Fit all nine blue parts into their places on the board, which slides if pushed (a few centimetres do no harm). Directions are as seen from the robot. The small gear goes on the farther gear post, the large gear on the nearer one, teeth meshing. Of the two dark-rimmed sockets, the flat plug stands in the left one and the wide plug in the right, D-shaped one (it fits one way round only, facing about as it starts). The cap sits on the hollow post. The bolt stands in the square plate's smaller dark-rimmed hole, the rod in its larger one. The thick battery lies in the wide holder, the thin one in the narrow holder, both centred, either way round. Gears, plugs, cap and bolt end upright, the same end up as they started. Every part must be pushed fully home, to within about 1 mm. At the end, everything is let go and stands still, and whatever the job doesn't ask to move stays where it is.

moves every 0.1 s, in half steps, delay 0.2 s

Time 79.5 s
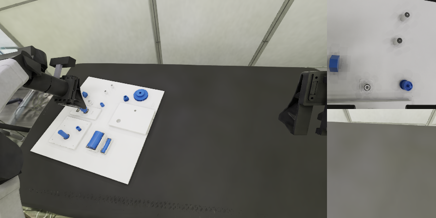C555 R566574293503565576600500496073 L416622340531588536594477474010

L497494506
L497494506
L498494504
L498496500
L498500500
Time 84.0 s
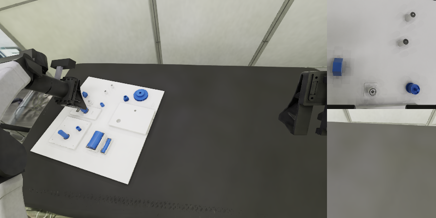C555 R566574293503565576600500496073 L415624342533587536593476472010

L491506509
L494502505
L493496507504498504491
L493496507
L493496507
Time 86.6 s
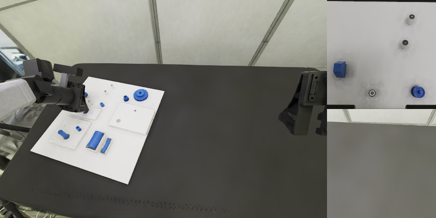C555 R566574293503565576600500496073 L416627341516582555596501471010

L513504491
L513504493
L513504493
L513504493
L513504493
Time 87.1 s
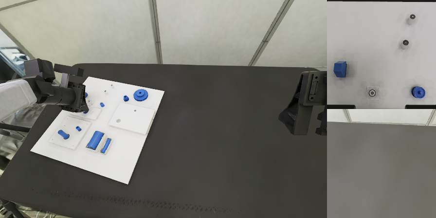C555 R566574293503565576600500496073 L416627341515582556596502471010

L513504493
L513504491
L513504491
L513504493
L513504491
L513504493
L513504493
L510500495498502498527
L508496499500502498527
L508496497500502498526
L521500488495504492500
L528504476489506489500
L530504476489508487500
L530504476489508487500
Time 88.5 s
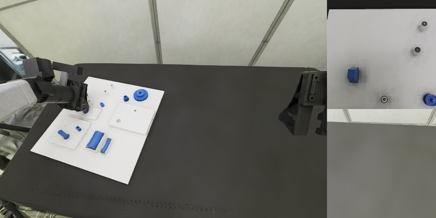C555 R566574293503565576600500496073 L414626344510580559596507474038

L530504476489508487500
L528504476489506489500
L526494478491506489500
L520482482491504491500
L511468487495502494500
L509452493
L508446497
L508444497
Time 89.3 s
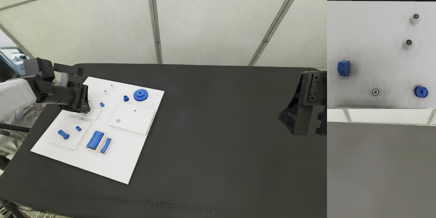C555 R566574293503565576600500496073 L415625341514582555596503472038

L527450492496488498500
L545454488494476497500
L543456488496476498500
L545456488494470499492
L535458485494466499492
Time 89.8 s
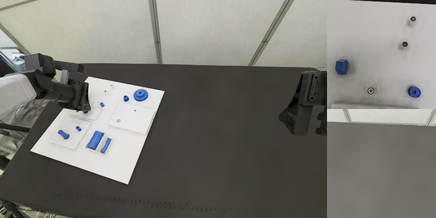C555 R566574293503565576600500496073 L420624341512585552597501477038

L538460481492466495500
L554460477491472493500
L554460477491478491500
L560462475491482487500
L558464475493486489500
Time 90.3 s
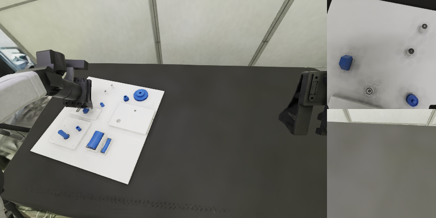C555 R566574293503565576600500496073 L421623341497586551600505496030

L536462483497484494500
L521458490500482498500
L509456493502484498500
L504454498504488500500
L504454502506492501500
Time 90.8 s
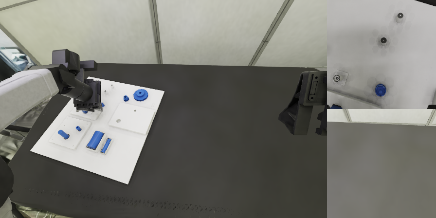C555 R566574293503565576600500496073 L430624337499590544600500502030

L504454504508494501500
L504456502508496501500
L504456502506496501500
L504460502506498501500
L502472504
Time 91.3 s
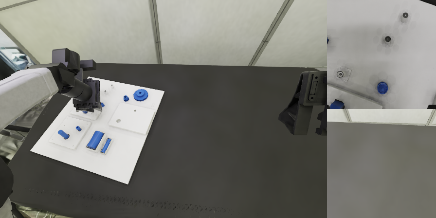C555 R566574293503565576600500496073 L430622337498589545600500505030

L500488500
hold
L500508496
L500508498
L500508498
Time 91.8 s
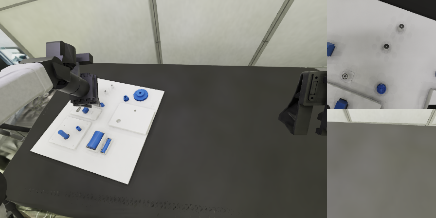C555 R566574293503565576600500496073 L430617338497588547600500505030

L500508500
L500506500
L500506500
L500506500
L500506500
L500506500
L498510524
L498514546
L498516544
L497534532
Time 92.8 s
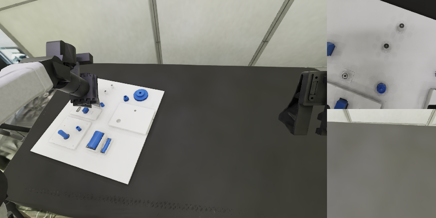C555 R566574293503565576600500496073 L430616341497588548600500505030

L499544516492500499500
L498546518494500499500
L498544518
L499534514
L499528514
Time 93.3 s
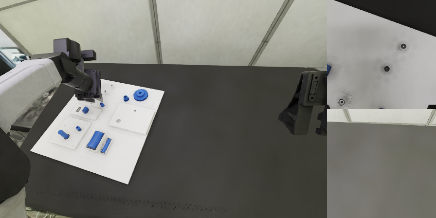C555 R566574293503565576600500496073 L430622347497588547600500505030

L499526512
L499528510
L499530510
L499534510
L499530508
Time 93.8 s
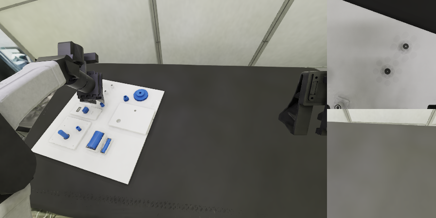C555 R566574293503565576600500496073 L430624348497588547600500505030

L499530506
L500528502
L500526502
L500524500
L500524500
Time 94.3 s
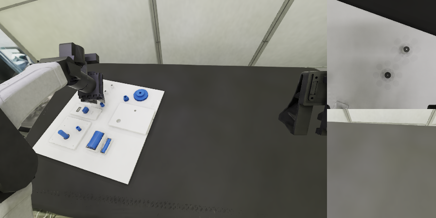C555 R566574293503565576600500496073 L430625349497588548600500505030

L500522498
L500518496
L500512496
L500504498
hold
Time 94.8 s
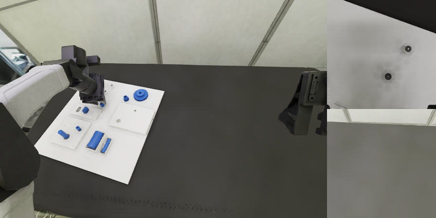C555 R566574293503565576600500496073 L430628349497588547600500505030

hold
hold
L500500500500500500470
L500500500500500500470
L500498500500500500484
L500500500500500500490
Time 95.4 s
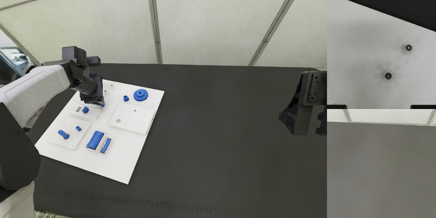C555 R566574293503565576600500496073 L430628349497588547600500505011

L500500500500500500490
L500500500500500500490
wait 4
L500480498
L500460498
L492444501512494501490
L483432507528490502490
L471426512542486504490
L464414521552484506490
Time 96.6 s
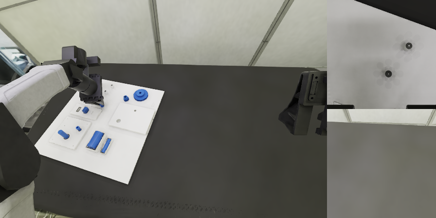C555 R566574293503565576600500496073 L430628347497588547600500506011

L450414540550486506490
L440424543540488505490
L442434539530490505490
L454446526520494504490
L466454517516498503490
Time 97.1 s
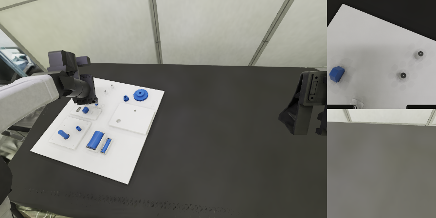C555 R566574293503565576600500496073 L423623349491578562599500514011

L481456514512500501490
L485462513512502503490
L483468513510502503490
L483474513510502503490
L481480510508502503490
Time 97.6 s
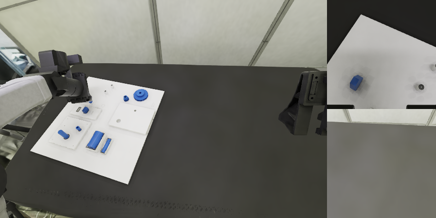C555 R566574293503565576600500496073 L419622350489576564599500516011

L483482509508502501490
L489484507506502501490
L494484505506504501490
L496486504
L496486504
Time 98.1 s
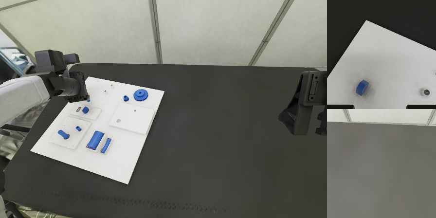C555 R566574293503565576600500496073 L417621351489575565599500517011

L496486502
L496486502
L496486502
L498486502
L500486502
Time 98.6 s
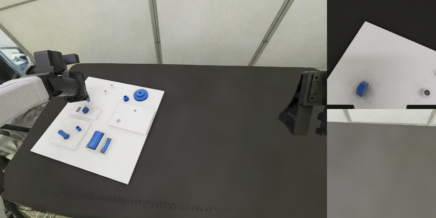C555 R566574293503565576600500496073 L417621351490575566599500515011

L500486502
L500486502
L500488502
L500488502
L500492502
hold
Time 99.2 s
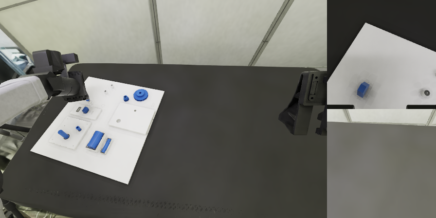C555 R566574293503565576600500496073 L416620351490574567599500515011

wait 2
L500508500498498500490
L498514500
L498514500
L498520498496498500490
L498526498
L498526498
L498532498494498499490
L498536496492498499490
L498536496492498499490
L498536496492498499490
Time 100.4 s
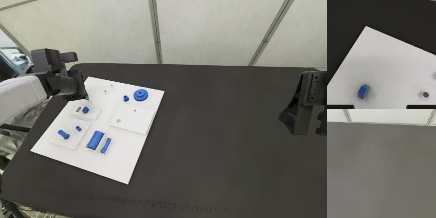C555 R566574293503565576600500496073 L416619352490573567599500515011

L498536496492498499490
L498536496492498499490
L500534496492498499490
L500528498494500499490
L500514500
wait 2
L500504502
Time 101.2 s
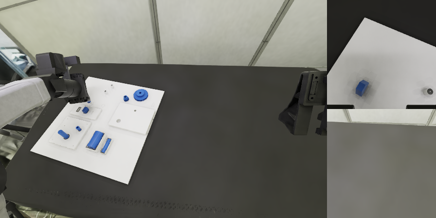C555 R566574293503565576600500496073 L416623351490575565599500515011

L500506502
L500506502
L500508500
L500510500
L500512498496500500490
L500510498
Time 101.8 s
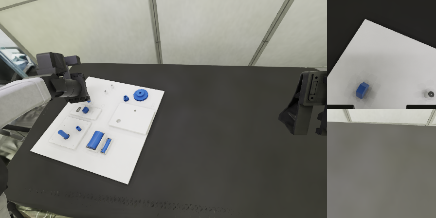C555 R566574293503565576600500496073 L416624352490575566599501515011

L500504498
L500504498
L500504498
L500504498
hold
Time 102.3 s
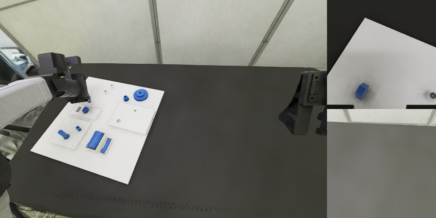C555 R566574293503565576600500496073 L416625352490576565599501515011

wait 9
L502500500500500500519
L502498502500500500519
L502498502500500500520
L502490504
L501478508
L501472510508500501500
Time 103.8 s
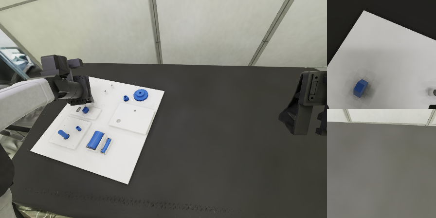C555 R566574293503565576600500496073 L416628351490578562599501515031

L501472510508500501500
L501460510508500501500
L501448508508500501500
L501436508508500501500
L501428506506500501500
L502426502506500501500
L502422502506500501500
